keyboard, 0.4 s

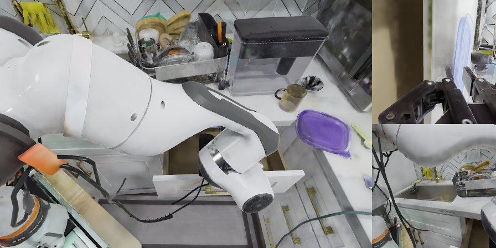R 127 560 426, -6 41 91, -3 -91 41, 20. Camera 569, 0 79 61, 100 0 0

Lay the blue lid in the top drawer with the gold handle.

> x19
